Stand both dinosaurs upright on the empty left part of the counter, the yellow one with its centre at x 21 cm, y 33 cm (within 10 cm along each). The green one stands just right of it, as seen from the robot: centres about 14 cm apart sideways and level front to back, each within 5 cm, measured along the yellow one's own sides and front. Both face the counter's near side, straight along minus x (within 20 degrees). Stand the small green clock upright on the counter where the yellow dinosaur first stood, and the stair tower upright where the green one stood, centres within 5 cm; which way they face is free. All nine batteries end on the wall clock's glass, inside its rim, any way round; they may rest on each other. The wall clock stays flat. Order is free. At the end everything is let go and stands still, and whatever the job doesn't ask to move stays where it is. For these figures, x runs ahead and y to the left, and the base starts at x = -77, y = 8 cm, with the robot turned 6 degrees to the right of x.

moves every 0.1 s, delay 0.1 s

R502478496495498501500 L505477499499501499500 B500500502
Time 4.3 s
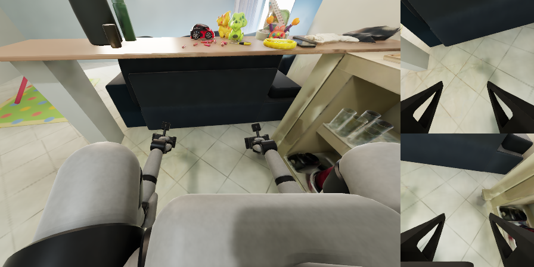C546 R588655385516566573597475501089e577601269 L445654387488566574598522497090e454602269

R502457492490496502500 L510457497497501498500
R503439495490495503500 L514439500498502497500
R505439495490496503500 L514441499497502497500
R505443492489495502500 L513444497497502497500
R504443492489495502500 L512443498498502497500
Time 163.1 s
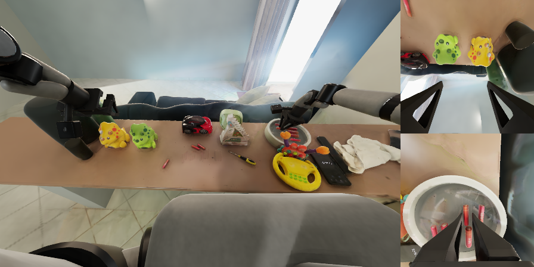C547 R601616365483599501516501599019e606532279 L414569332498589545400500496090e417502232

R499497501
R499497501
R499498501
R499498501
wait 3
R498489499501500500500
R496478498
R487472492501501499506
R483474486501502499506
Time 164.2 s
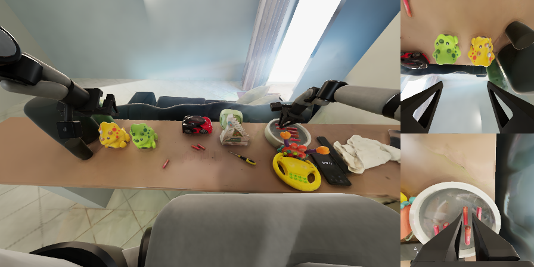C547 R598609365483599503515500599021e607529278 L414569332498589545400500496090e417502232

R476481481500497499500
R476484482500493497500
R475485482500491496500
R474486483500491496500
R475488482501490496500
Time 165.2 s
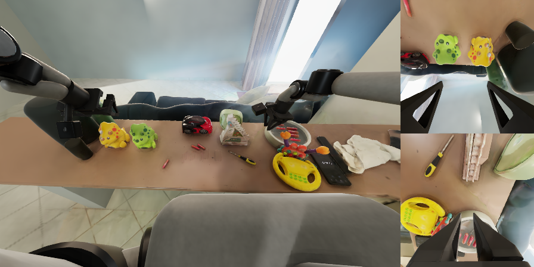C547 R568598347490599499483499599024e607517270 L414569332498589545400500496090e417502232

R473492483501490497500
R470494482501490497500
R470494483501490497500
R468495484500489498500e499502505
R467496484500489498500e498503507
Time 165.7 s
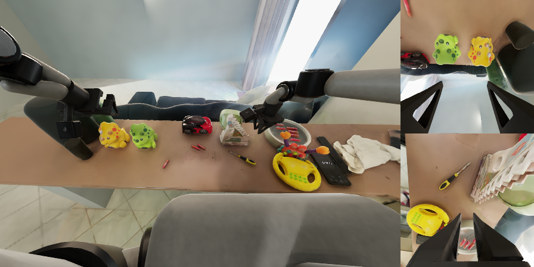C547 R554595338495600499465499594024e606515270 L414569332498589545400500496090e417502232

R467498485500489499500
R467501484500489499500
R467500485500489499500
R465500486500489499500
R465501487500489499500
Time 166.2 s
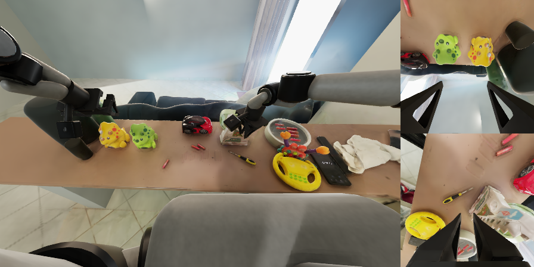C547 R537595332495600498448499585024e603517275 L414569332498589545400500496090e417502232

R465503487500489500500
R465503488500489500500
R465503489499489500500
R464504489499489500500
R464505490499489500500
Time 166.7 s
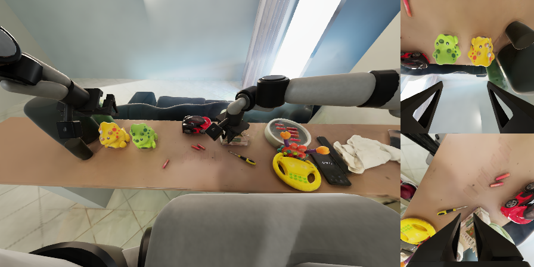C547 R519596326495600497432498573024e596520284 L414569332498589545400500496090e417502232

R466506491498489500500
R466507492498489501500
R465507492498489501500
R464507492498489501500
R464506492498488501500
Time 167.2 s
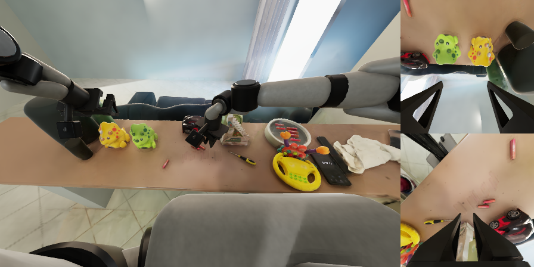C547 R502600323494600493420499560024e586525294 L414569332498589545400500496090e417502232

R464506493497488501500
R464505494497489501500
R463506494498489501500
R463506493497489501500
R463506494497489502500
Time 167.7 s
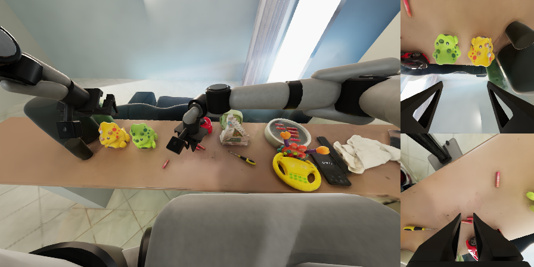C547 R484603320494599488410500543024e573532302 L414569332498589545400500496090e417502232

R464506495497489502500
R466507494498491500500
R468506494499494500500
R472505494e473500504
R477505495e476497502
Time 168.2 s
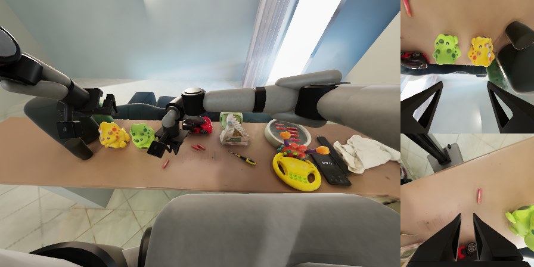C547 R468606318494599484405499531024e560537305 L414569332498589545400500496090e417502232

R488504498
R489503498
R490505499
R492504498
R494505497
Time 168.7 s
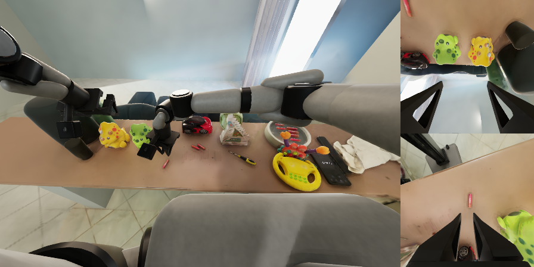C547 R462607317495599484405500530024e553537306 L414569332498589545400500496090e417502232

R495507499
R496507500e493497500
R497507499e494496500
R499507499
R499504500
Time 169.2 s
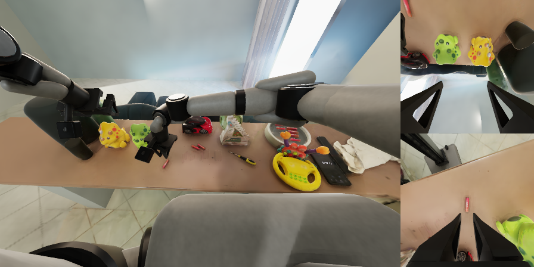C547 R460610317494599484405499531024e550538306 L414569332498589545400500496090e417502232

R500505500
R500506500
R501505499
R500503499
R500501499
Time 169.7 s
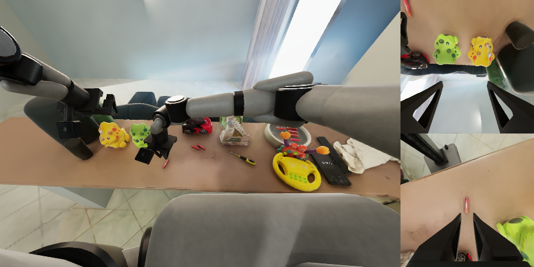C547 R460612317495599484405500531024e549539306 L414569332498589545400500496090e417502232

hold
R501509499499502500500
R502517499499504499500
R503514500499503499500
R501511501500503500500
R499510501
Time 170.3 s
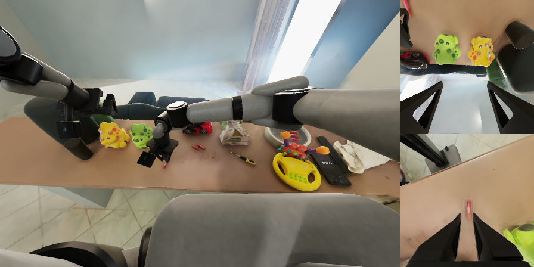C547 R460617316495598483406501533024e549541306 L414569332498589545400500496090e417502232

R500509501
R501508500500502499500
R500508501
R500508501
R500508500
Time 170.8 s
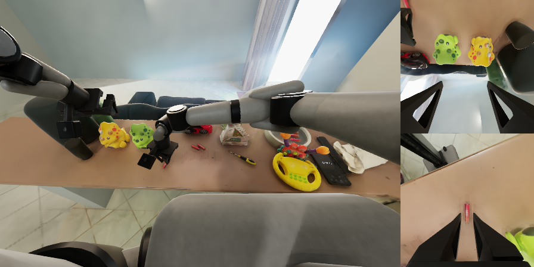C547 R460621316495598483406501535024e548543306 L414569332498589545400500496090e417502232

R500507500
R500505501
R501505501
R501505501
R501505500500501500476
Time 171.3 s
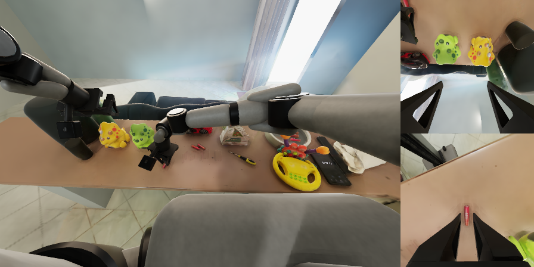C547 R460623316494598483407501536024e548544306 L414569332498589545400500496090e417502232

R501503500501501500476
R501501500501501500488
R502502501500501499492
R503502501500500499492
R502501500500500499492
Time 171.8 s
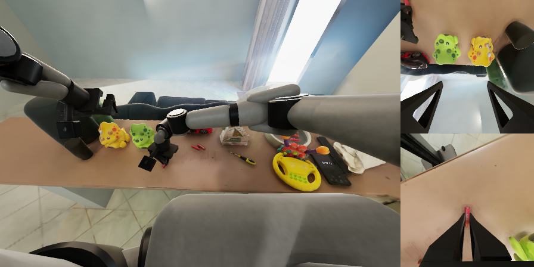C547 R460623316494598483407500536009e549544306 L414569332498589545400500496090e417502232

R502501500
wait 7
R505491500
R508481500
R520478500
R530479503
R538484504500505500492
R538486504500508500492
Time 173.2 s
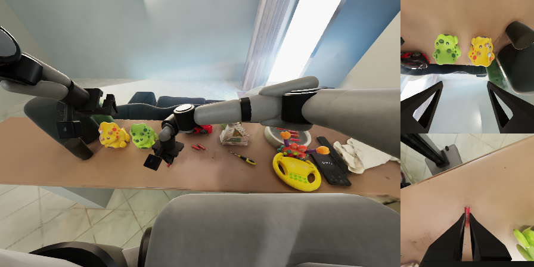C547 R470617314495598483407501536009e558539305 L414569332498589545400500496090e417502232

R537487503500510501492
R536487503500512501492
R537489504500513500492
R538490503500512500492
R537489503500512500492
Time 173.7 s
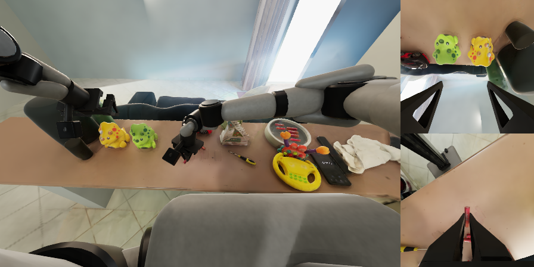C547 R487612315490598485415500553009e574532300 L414569332498589545400500496090e417502232

R538489504500512500492
R537490505500512500492
R538490505500513500492
R537490506500513500492
R537490507500512500492
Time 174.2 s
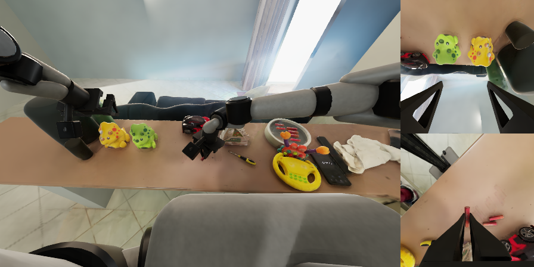C547 R505609316488598486427500568009e589526292 L414569332498589545400500496090e417502232

R537491508500512500492e527490476
R537491508500512501492e526491475
R536491509500512501492
R536491510500512501492
R533491511501511501492
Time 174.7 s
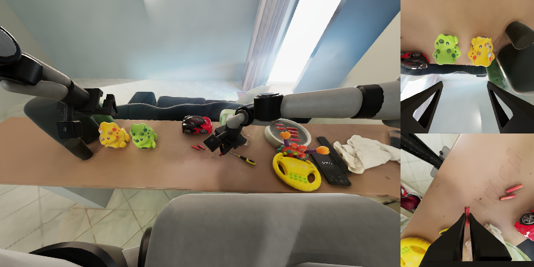C547 R524607320486598488442501582009e600522281 L414569332498589545400500496090e417502232

R533490513501511501492
R533491514500511501492
R533491516501511501492
R533493519501511501492
R533493520501511501492
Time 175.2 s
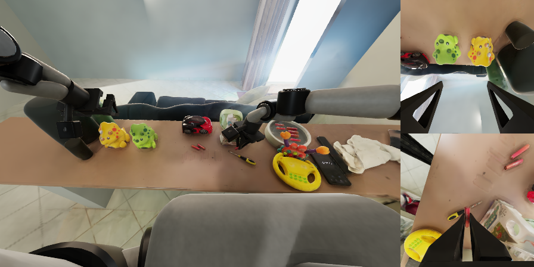C547 R540604326484598492458501591009e605518272 L414569332498589545400500496090e417502232

R532493521501511501492
R532495519500510501492
R531495520500510501492
R531495521500510500492
R530496520500510500492
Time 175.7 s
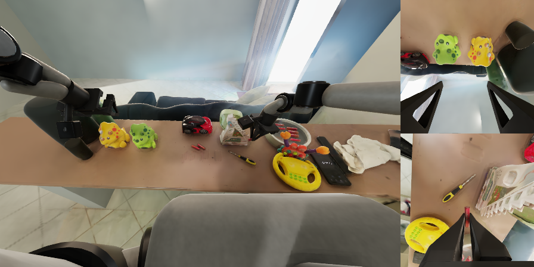C547 R555603337483598496474499597009e608517269 L414569332498589545400500496090e417502232

R530497519499510501492
R530498519499510501492
R531498519500510501492
R530498518500510501492
R531498517500510501492
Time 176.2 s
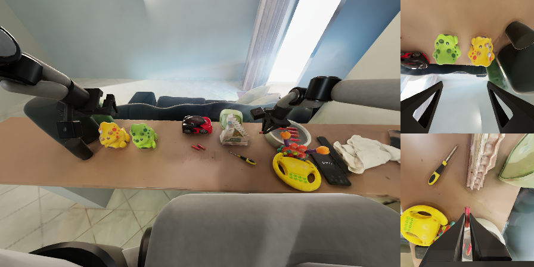C547 R571603347483598499492499600009e609519269 L414569332498589545400500496090e417502232

R532499517500509501492
R531500516500509501492e504509502
R531501515499509501492
R532504513499510500492
R533506512499509499492
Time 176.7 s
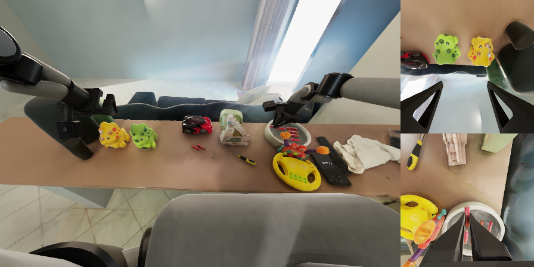C547 R587604355482598502509499600009e610522270 L414569332498589545400500496090e417502232

R527505511500508500492
R519504512501504501492
R515505510
R507504506
R503505504
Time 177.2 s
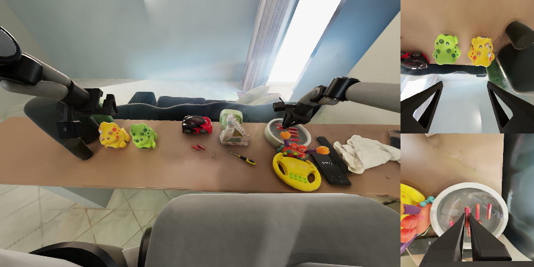C547 R599608358483599503517500599009e610525272 L414569332498589545400500496090e417502232

R502505505
R503504504
R501504503
R499503504
R499503504
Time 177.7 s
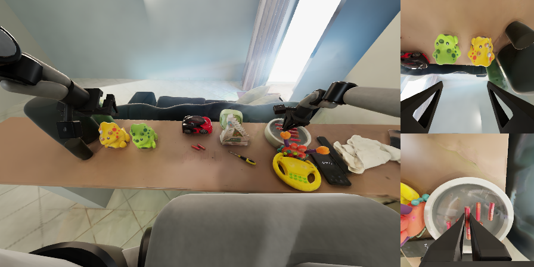C547 R600612358483599502516501599009e609528273 L414569332498589545400500496090e417502232

R499503505
R499502505
R498500504
R498500504501500501514
R498501504501500500512
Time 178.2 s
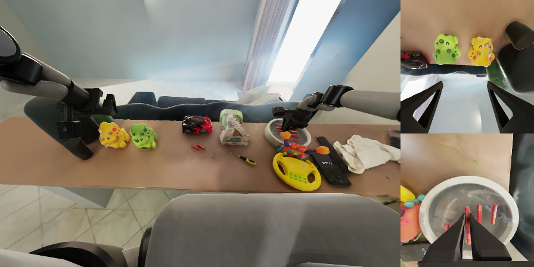C547 R600615359483599502516501599010e609529274 L414569332498589545400500496090e417502232

R498500504501500500510
R498498504
R499497503
R500497503
R500497503
R500497503
R500497503
R499497502
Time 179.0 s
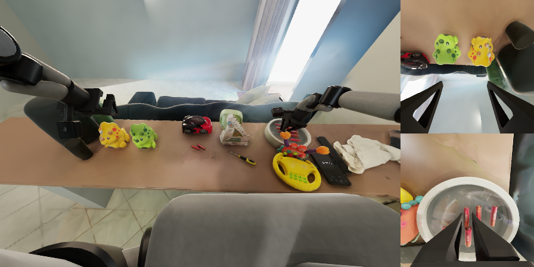C547 R600615359483599502516501599019e609529274 L414569332498589545400500496090e417502232

R499498501
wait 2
R498488500
R496477500
R489470497500491500528
R483468494500483499528
R477472492500479499517
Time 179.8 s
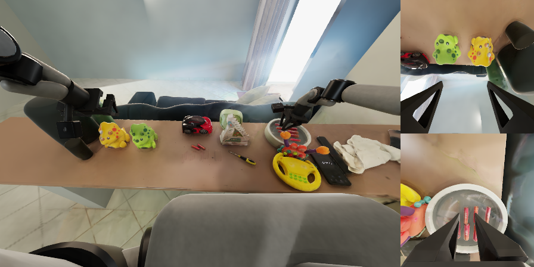C547 R595606359482598501505500600043e609526273 L414569332498589545400500496090e417502232

R475476490500479498500
R474479489500479498500
R475479489500480498500
R474480489500480498500
R474481488500479498500
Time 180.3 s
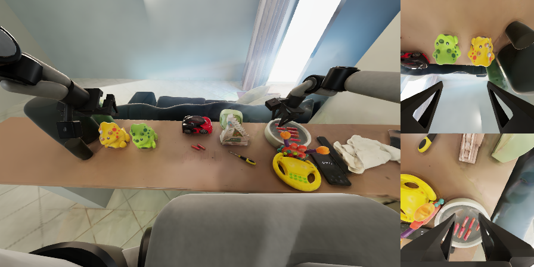C547 R581597355485599496469499595045e609521271 L414569332498589545400500496090e417502232

R474482487500479498500
R473482487500479498500
R472483486501479498500
R472484486501479498500
R471486484500478498500
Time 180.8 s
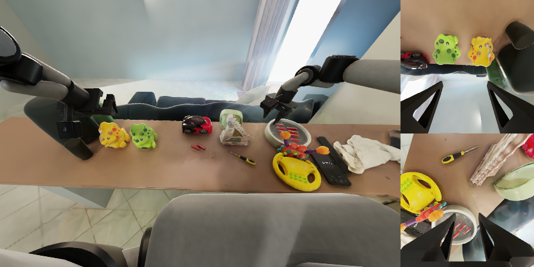C547 R567589349489599493438499578045e608518271 L414569332498589545400500496090e417502232

R471487484500478498500
R470488484501478498500
R470489484501479498500
R469491484501479498500
R469493484501478499500
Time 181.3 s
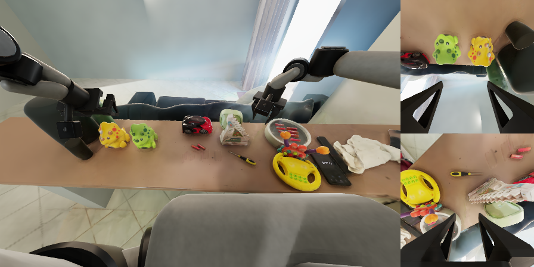C547 R553584341494599492414499552045e606517274 L414569332498589545400500496090e417502232

R468496485501478499500
R468498486502478498500
R467500488502478498500e486496516
R466502489501478499500e483496518
R467504495502479500500
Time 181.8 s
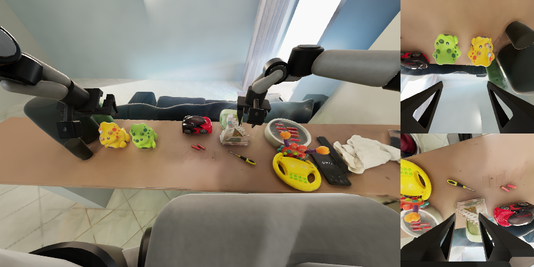C547 R537585333499600491401501516045e601519280 L414569332498589545400500496090e417502232

R467506498502479500500
R467510499502479500500
R467513499501479500500
R469515500501479499500e472506524
R469515502501479500500e469504523
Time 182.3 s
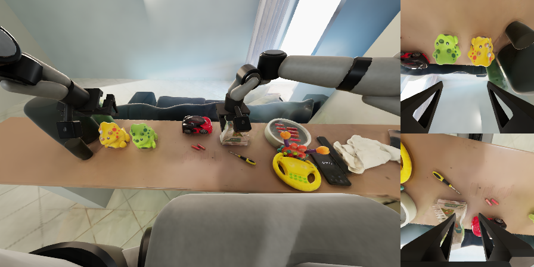C547 R521590334501600495402500480045e591524291 L414569332498589545400500496090e417502232

R469515503501478500500
R467514504502478501500
R468517503501479501500
R469519502500479500500e465515518
R471518504501480500500e464514516
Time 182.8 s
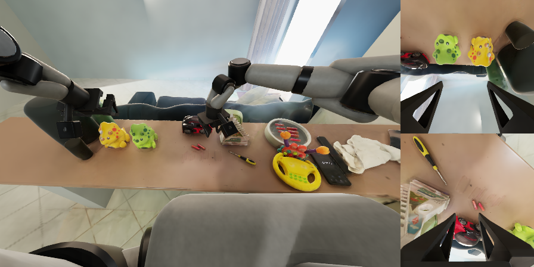C547 R506598336502600498416500446045e576531301 L414569332498589545400500496090e417502232

R471516504501480501500
R474516501500482501500
R479515502500486501500
R487509499500492501500
R490508500499493501500
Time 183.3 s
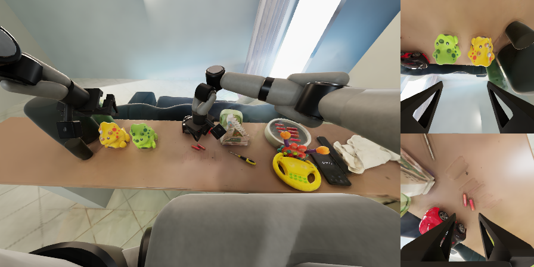C547 R495605337501600500433501426045e562539306 L414569332498589545400500496090e417502232

R492508502500492500500e485506502
R493507500500494500500e488503502
R493505498500494500500
R497507500500495500500
R497508500499496500500
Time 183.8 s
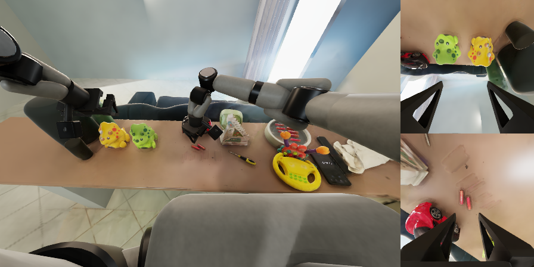C547 R492608338501600500441501419045e557542307 L414569332498589545400500496090e417502232

R498507500
R498507500
R499505499
R501504500
R501505500
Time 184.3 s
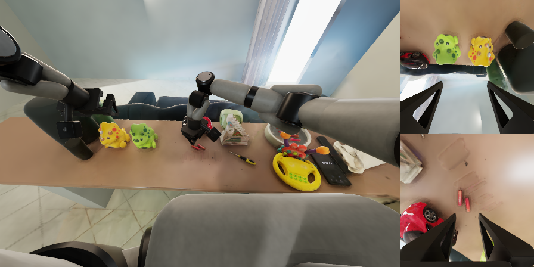C547 R492611338501600500443501418045e555545307 L415569332498589545400500496090e417502232

R501504500
hold
hold
hold
R511488501500496499480
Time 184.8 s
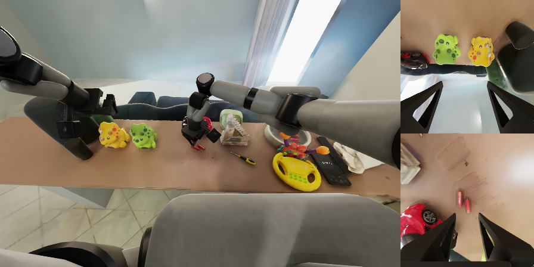C547 R492613338501600500443501418045e557544307 L414569332498589545400500496090e417502232

R521477502500494499480
R525487504503500498488
R523506502503507499500
R515523497501509500500
R509523498500508501500e510498497
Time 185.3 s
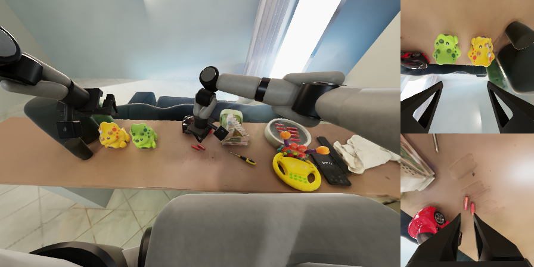C547 R499612338501600501441501419024e562538306 L414569332498589545400500496090e417502232

R503513500500505501500e502492498
R503509502
R500506506
R501508502
R500508499
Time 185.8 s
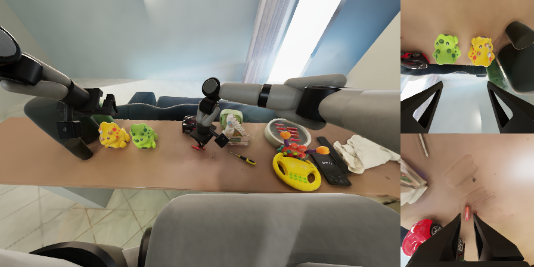C547 R500618337501600500438501421024e563539305 L414569332498589545400500496090e417502232

R500508501e497495500
R500507501e496492500
R502506502
R498503503
R499503503
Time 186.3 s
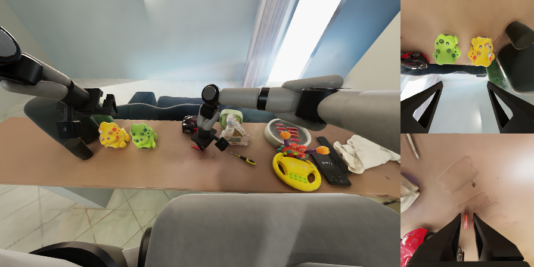C547 R501622337501600500438501421024e563539305 L414569332498589545400500496090e417502232

R499504502
R499505501e496495500
R499503501500500500475e496493500
R501500502501500499475
R500499502501500500488
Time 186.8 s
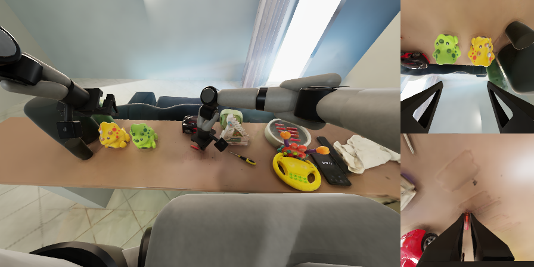C547 R500623337500600500438500421009e562539305 L414569332498589545400500496090e417502232

R501500501501500500492
R501500501501501500492
R501500502501501499492
hold
hold
